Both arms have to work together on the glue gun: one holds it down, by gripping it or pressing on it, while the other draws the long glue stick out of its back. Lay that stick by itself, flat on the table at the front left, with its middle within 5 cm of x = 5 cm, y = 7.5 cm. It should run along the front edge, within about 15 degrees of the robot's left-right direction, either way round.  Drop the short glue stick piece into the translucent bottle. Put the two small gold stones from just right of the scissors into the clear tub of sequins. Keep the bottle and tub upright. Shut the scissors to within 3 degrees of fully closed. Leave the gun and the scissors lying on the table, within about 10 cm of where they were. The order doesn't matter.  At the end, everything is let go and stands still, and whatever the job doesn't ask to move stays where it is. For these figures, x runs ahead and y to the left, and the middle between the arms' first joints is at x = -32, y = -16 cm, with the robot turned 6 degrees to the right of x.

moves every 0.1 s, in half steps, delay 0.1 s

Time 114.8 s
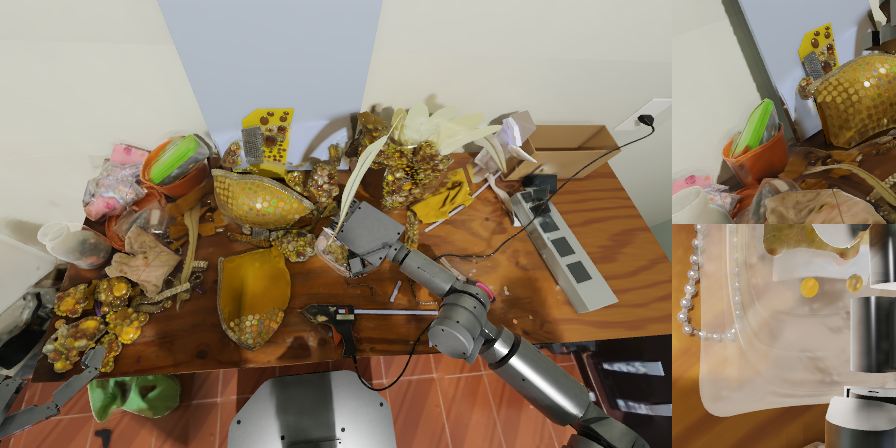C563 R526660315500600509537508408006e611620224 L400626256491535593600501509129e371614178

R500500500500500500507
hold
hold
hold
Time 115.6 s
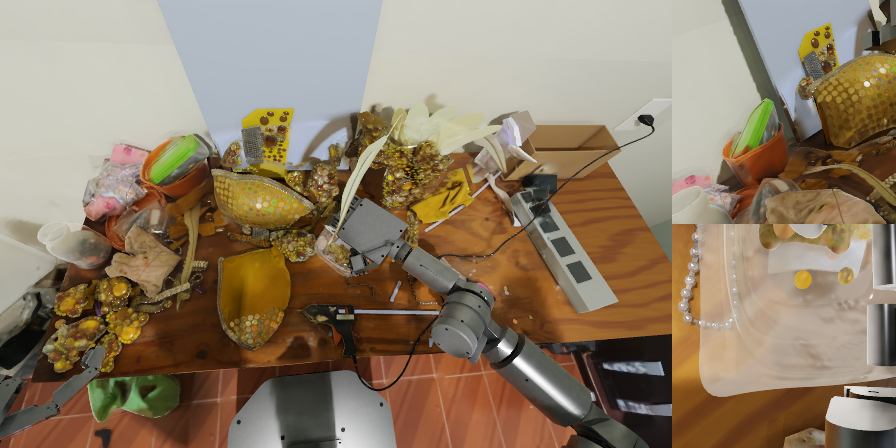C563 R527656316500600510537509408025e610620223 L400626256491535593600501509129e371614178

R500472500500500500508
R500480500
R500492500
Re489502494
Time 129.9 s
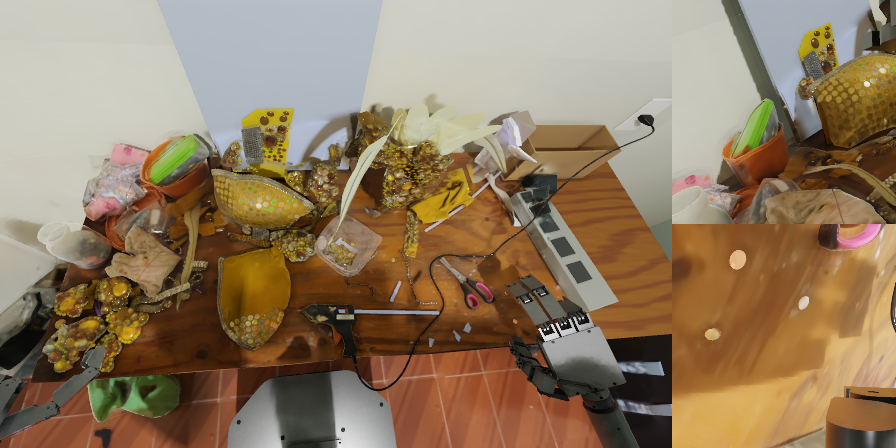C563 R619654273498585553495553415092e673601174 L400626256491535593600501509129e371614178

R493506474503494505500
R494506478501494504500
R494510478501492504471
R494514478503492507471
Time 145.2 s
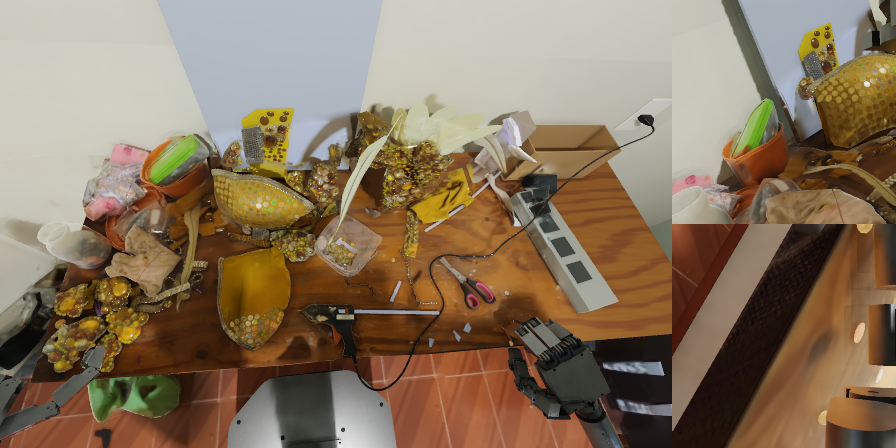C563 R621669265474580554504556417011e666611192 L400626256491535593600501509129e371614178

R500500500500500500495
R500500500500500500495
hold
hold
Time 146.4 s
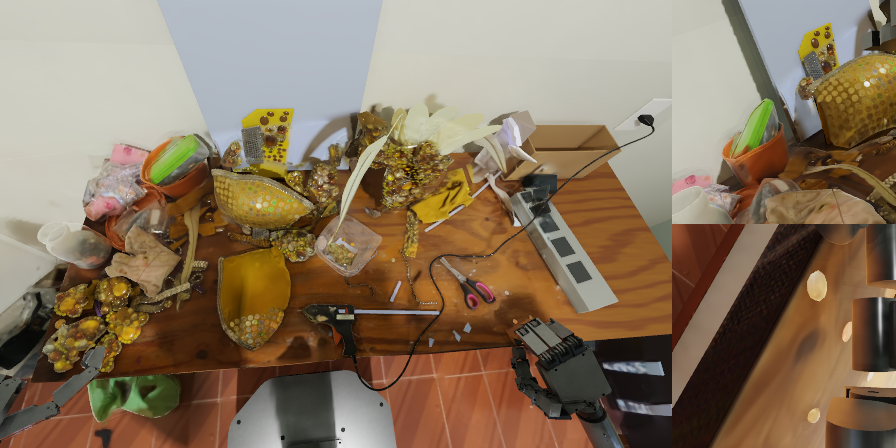C563 R621666265473580554503557418000e667609192 L400626256491535593600501509129e371614178

R491486504
R480488506
R476486505
R476486505
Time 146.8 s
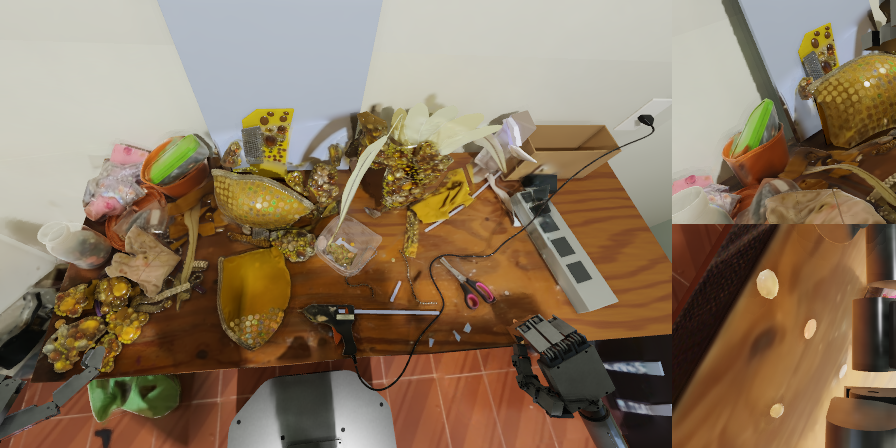C563 R618663266473580554503557418000e670607192 L400626256491535593600501509129e371614178

R476486507
R476486507
R478486507
R485490505
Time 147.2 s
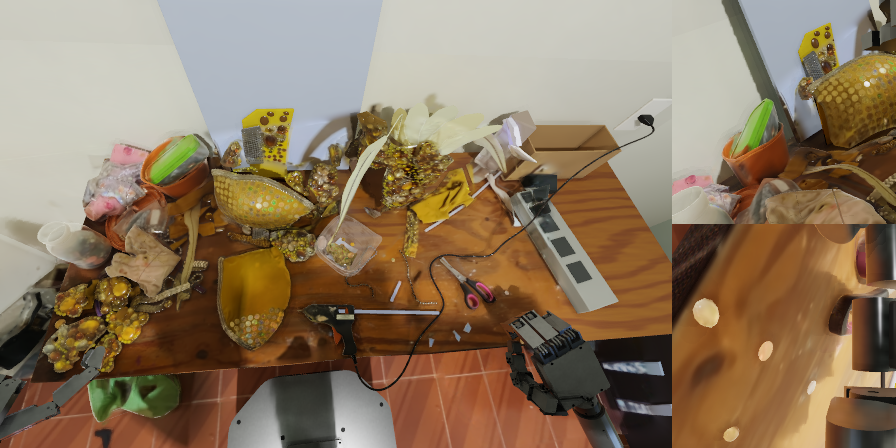C563 R613660268473580554503557418000e671605192 L400626256491535593600501509129e371614178

R494496501
hold
hold
hold
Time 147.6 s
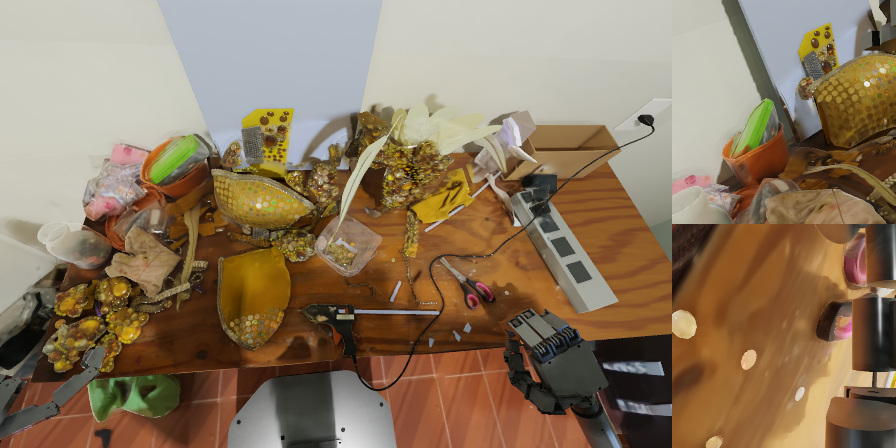C563 R612660268473580554503557418000e671605192 L400626256491535593600501509129e371614178

R510502494500500500517
R519504488500500500517
R522506482500500500509
R522508482
R517506489
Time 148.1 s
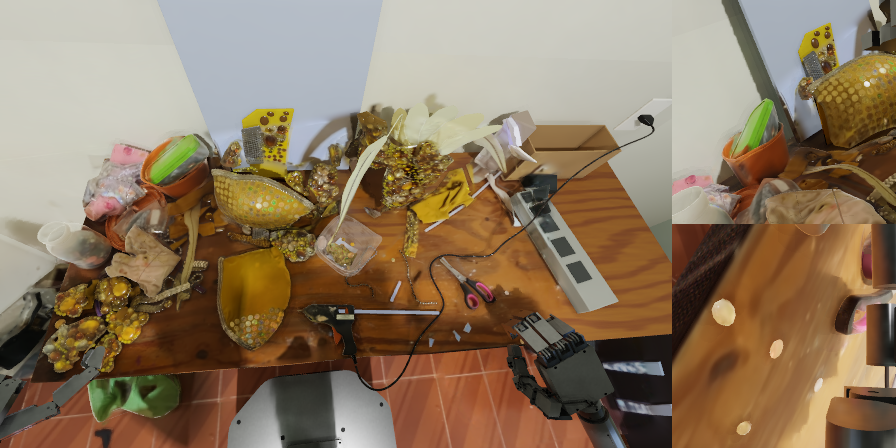C563 R617661265473580554503556418015e672605191 L400626256491535593600501509129e371614178

R514504491500500500518
R517504487500500500518
R517504487500500500508
R517504489
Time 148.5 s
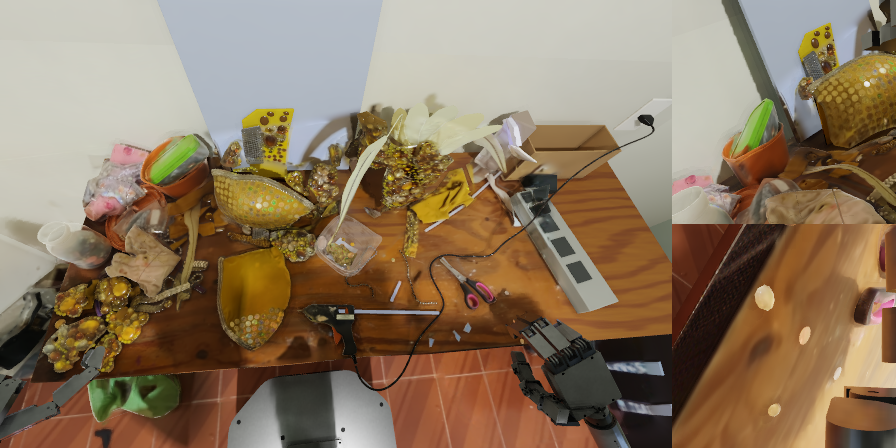C563 R620662263473580554503556417032e672604190 L400626256491535593600501509129e371614178

R515504489
R512504490
R507502495
R502506498
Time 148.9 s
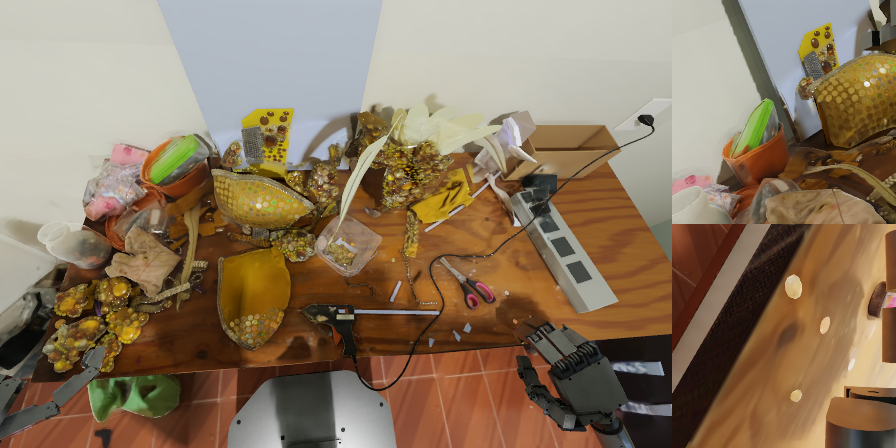C563 R623663261474580554503556418032e672605190 L400626256491535593600501509129e371614178

R500512500
R500512500
R500510500
R500510500
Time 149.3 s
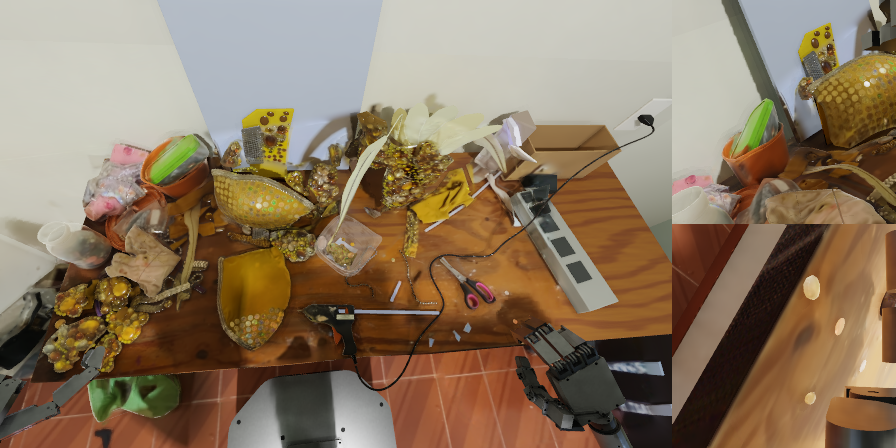C563 R623665261474580554503556417032e670606189 L400626256491535593600501509129e371614178

R500506500
R502502502
R503502503
R505502505
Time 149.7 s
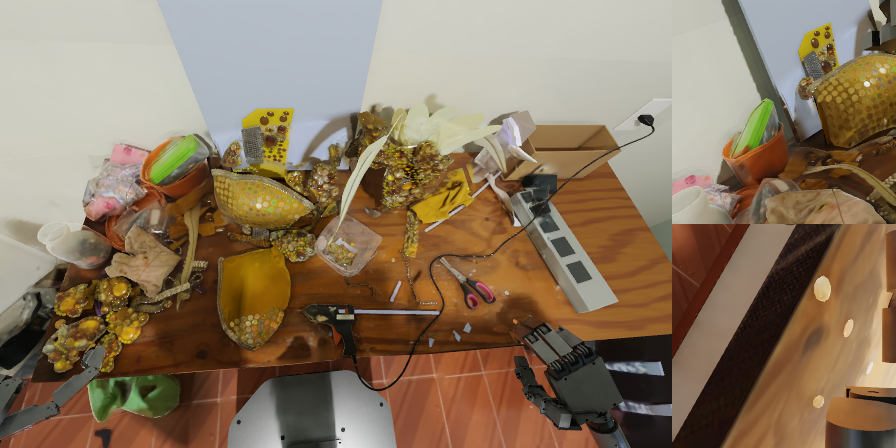C563 R623666261474580554503556417032e669607190 L400626256491535593600501509129e371614178

R503504505e497502514
R503502503e497502514
R503502503
R503502505
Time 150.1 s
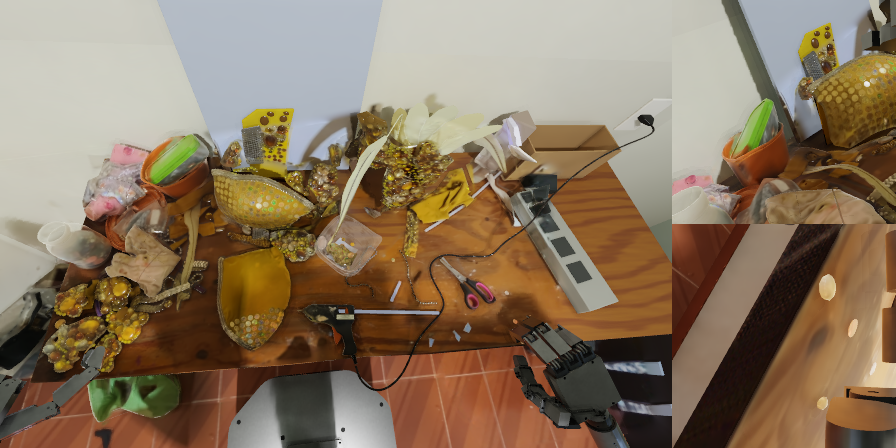C563 R624667262473580554504556417032e669608191 L400626256491535593600501509129e371614178

R503502505
R503502503
R503502503
R503502503
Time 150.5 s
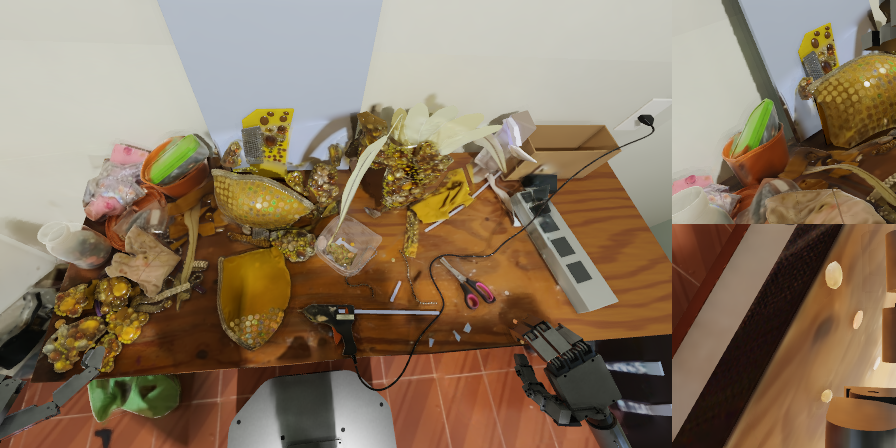C563 R624667262473580553504556417032e668608192 L400626256491535593600501509129e371614178

R503502503
R503502505
R503502505
hold
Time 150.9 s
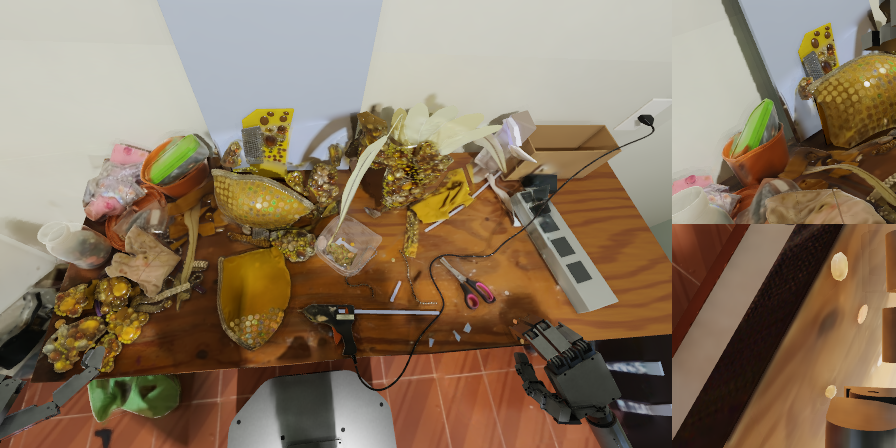C563 R625668263473580553504556417032e668609192 L400626256491535593600501509129e371614178

hold
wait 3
R504500501
R505502503
R505502503
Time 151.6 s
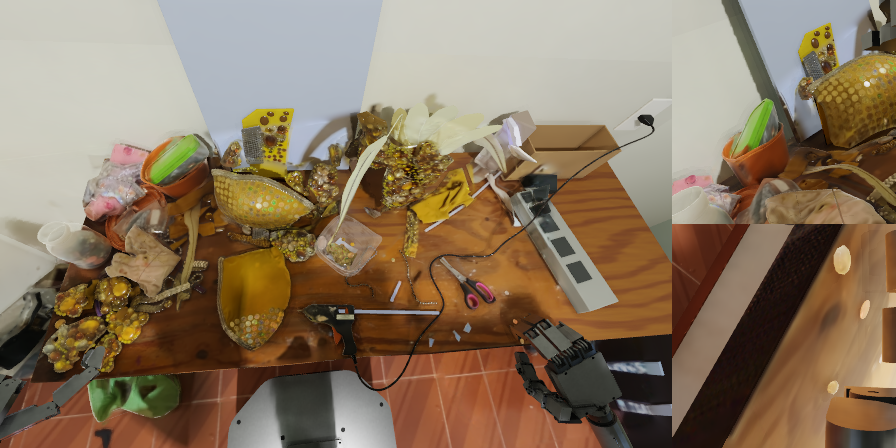C563 R626668263473580553504556417032e667609193 L400626256491535593600501509129e371614178

R505502503
R506502501
R506502501
R503502503
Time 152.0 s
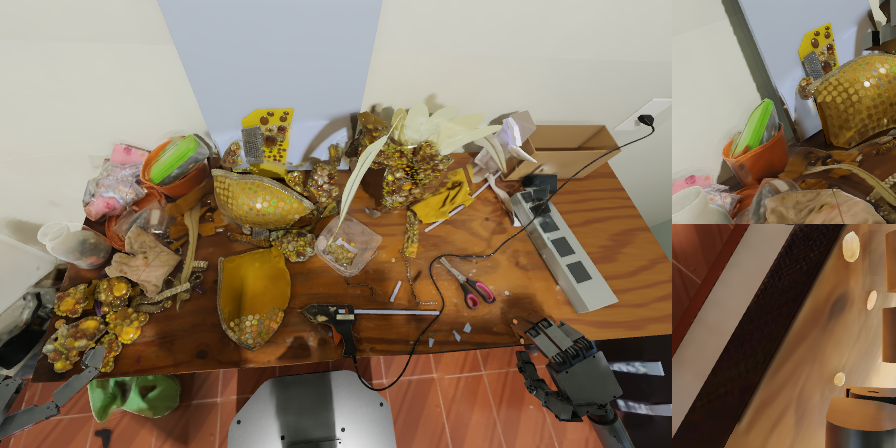C563 R627668264473580553504556417032e667609193 L400626256491535593600501509129e371614178

R503502503
R503502503
R503500503
R504500501
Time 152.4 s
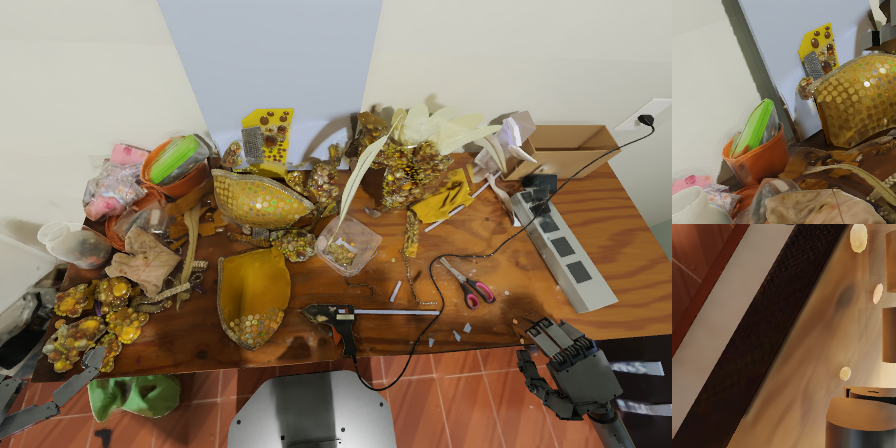C563 R628669264473580553504556417032e666610193 L400626256491535593600501509129e371614178

R506502501
R505502503
R503502503
R504500501
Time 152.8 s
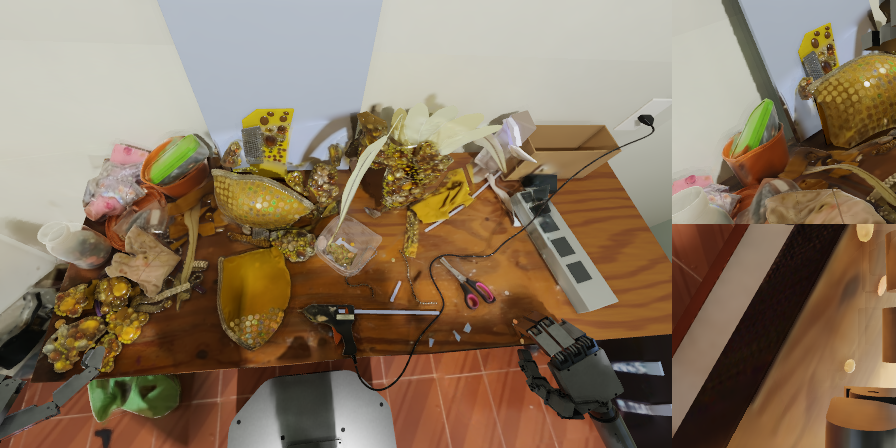C563 R629669265473580553504556417032e666610194 L400626256491535593600501509129e371614178

hold
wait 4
R502502502
R502504502
hold
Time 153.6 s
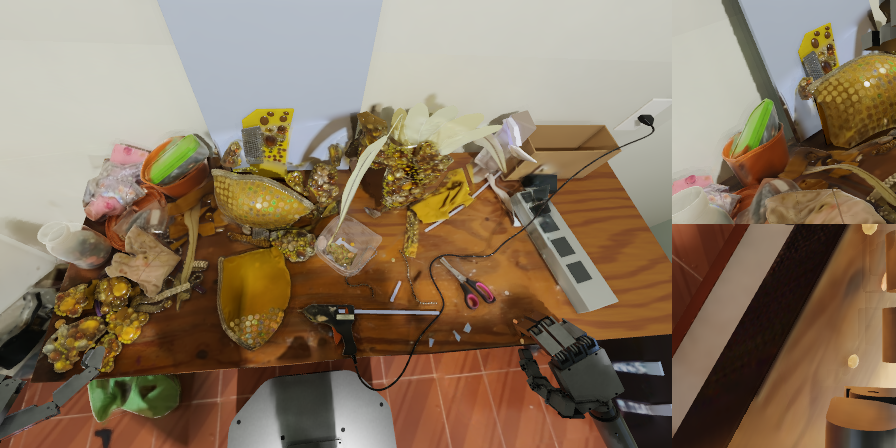C563 R629670265473580553504556417032e666610194 L400626256491535593600501509129e371614178

hold
hold
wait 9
R500498500
hold
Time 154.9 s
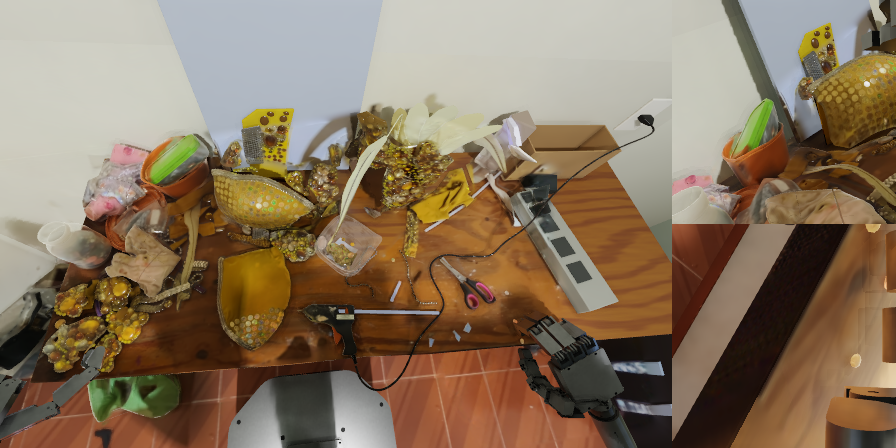C563 R629669265473580554503556417032e665611194 L400626256491535593600501509129e371614178

hold
hold
hold
hold
R500500498
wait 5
R500502500
hold
hold
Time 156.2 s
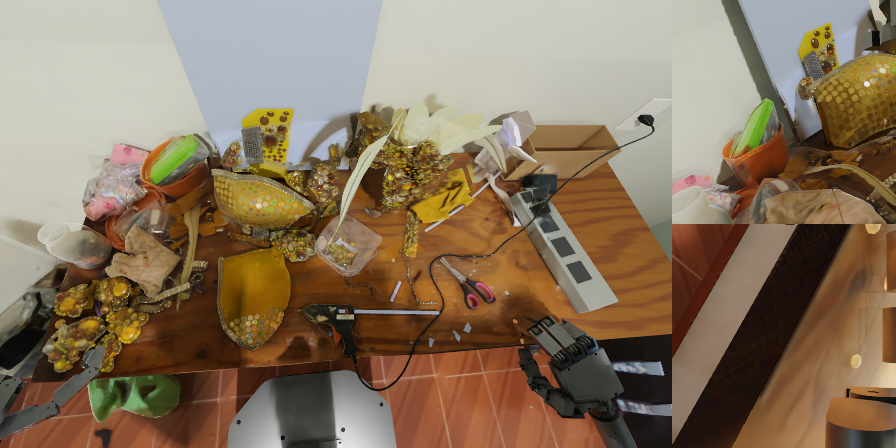C563 R629670265474580554503556417032e665611194 L400626256491535593600501509129e371614178

hold
hold
hold
R500500502
hold
hold
hold
hold
R498500500
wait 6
R500500498
hold
hold
hold
hold
hold
R500502500
hold
hold
hold
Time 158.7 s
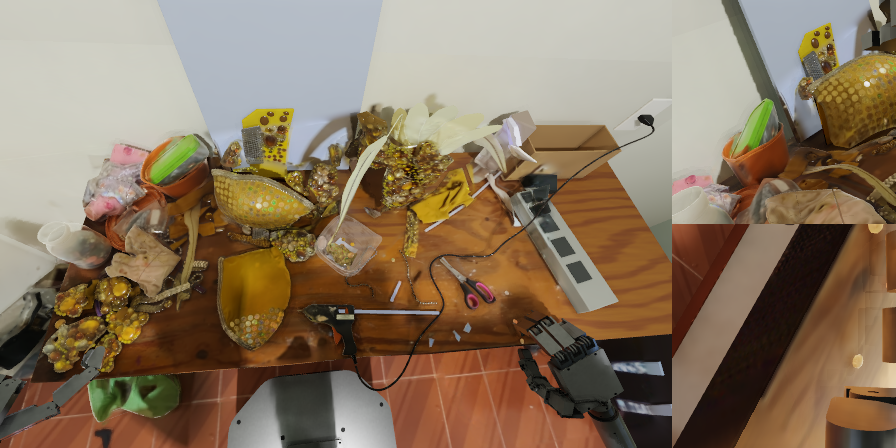C563 R629670265474580554503556417032e665611194 L400626256491535593600501509129e371614178

hold
hold
R500498500
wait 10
R500502500
R502502502
